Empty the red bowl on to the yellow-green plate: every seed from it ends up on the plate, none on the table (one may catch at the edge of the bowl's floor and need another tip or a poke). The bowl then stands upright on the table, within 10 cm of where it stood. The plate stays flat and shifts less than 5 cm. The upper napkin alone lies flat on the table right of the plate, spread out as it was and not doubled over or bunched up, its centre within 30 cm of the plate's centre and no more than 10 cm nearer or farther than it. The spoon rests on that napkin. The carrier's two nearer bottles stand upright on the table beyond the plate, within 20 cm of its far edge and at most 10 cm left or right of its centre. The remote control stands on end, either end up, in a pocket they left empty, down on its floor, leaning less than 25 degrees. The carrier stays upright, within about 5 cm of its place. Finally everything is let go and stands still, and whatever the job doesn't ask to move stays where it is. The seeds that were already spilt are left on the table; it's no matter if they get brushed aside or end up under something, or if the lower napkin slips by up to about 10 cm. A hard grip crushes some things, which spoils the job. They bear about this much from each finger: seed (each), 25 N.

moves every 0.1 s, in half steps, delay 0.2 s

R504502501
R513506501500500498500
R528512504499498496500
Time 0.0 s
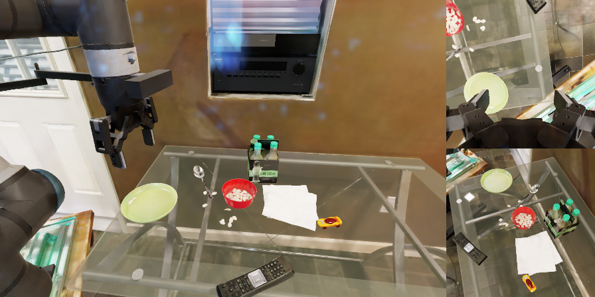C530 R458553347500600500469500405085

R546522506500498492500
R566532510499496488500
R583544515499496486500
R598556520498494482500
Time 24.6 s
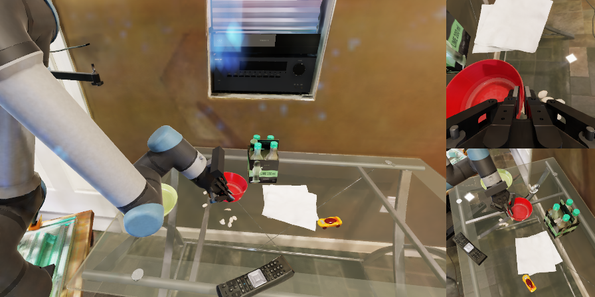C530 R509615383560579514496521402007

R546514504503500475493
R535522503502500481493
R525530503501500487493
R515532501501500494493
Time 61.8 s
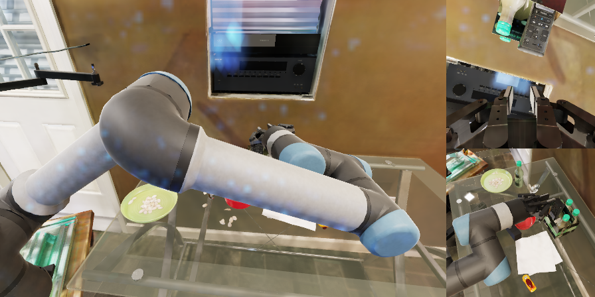C530 R536567411494517598405529490025

R524504460535536480500
R526508458530542485500
R528514457519544492500
R530518457510546498500
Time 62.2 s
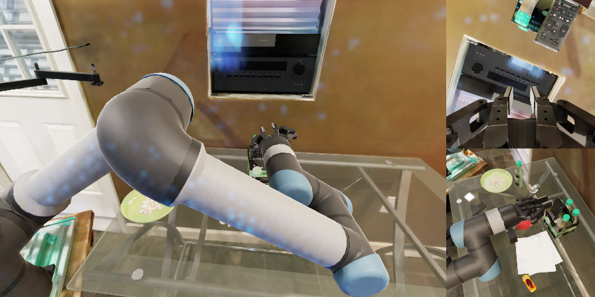C530 R538565406508496600409540509025

R525518464505538503500
R523522464495536507500
R523526464492534510500
R520524467488530511500
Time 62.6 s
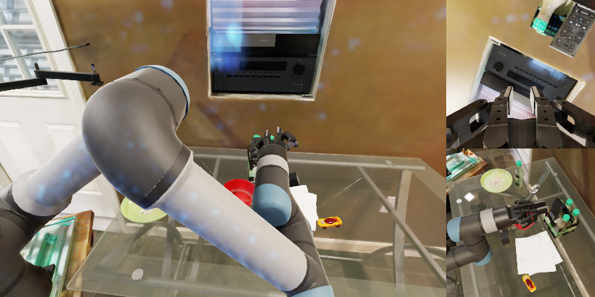C530 R541567401525491596412540526025

R520528467484530512500
R519532465481528514500
R518532468479526515500
R517536466472524514500
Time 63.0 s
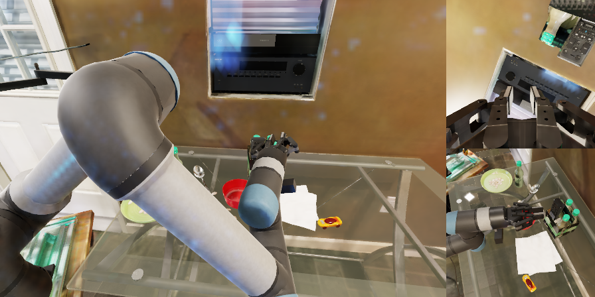C530 R544569398536496593415539535025

R517538466470522515500
R516538468468520515500
R516540468464516514500
R514542468462514512500
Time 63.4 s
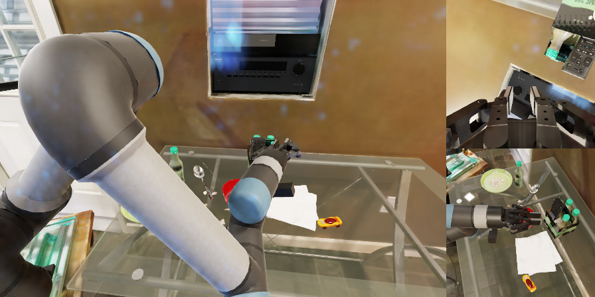C530 R547572394546507589416538540025

R512540471462510512500
R512542469459506511500
R512544469459504509500
R509542474460502506500
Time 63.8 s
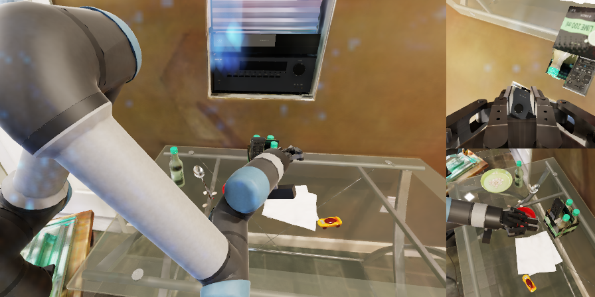C530 R549576390550523583417539539025

R509542474458498505500
R509544474456494503500
R506540478460494503500
R506540478457490501500
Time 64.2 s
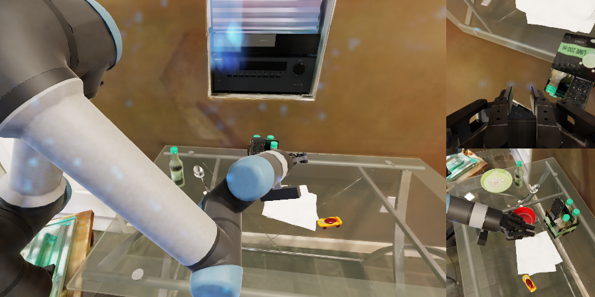C530 R551581386551538577416543534025

R508540478455488501500
R506536480457486501500
R508538480455482501500
R508540480455480499500
